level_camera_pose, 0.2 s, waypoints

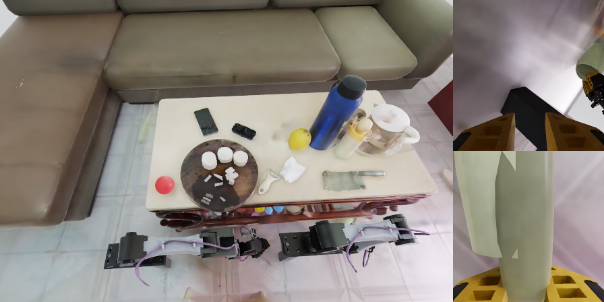R 602 1226 201, 26 92 30, 72 2 -69, 16. L 205 1219 167, 77 61 16, 49 -74 46, 19. Camera 1290, 0 85 53, 100 0 0
R650807300526592530572502431016 L551805292577561516549426546019

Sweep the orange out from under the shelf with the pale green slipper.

R648806302529591529567502426001 L551805292577561516549426546018
